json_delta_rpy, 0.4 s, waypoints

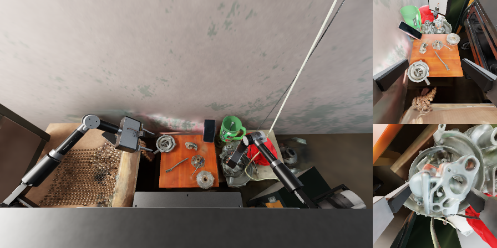R 472 -283 32, -2 -1 -100, 81 -59 -1, 66. L 496 188 266, 1 -71 -70, -100 -1 0, 82. Base. Camera 146 0 1011, 52 1 -85, 0 -100 -1

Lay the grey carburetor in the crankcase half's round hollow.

{"right": {"position": {"x": 2.0, "y": -8.0, "z": -4.0}, "grip": 0.31}, "left": {"position": {"x": -0.5, "y": 0.7, "z": -0.8}, "rotation": {"roll": 0.0, "pitch": -0.2, "yaw": 0.3}}, "base": {"forward": 0.0, "left": 0.0, "turn_left": -0.1}}
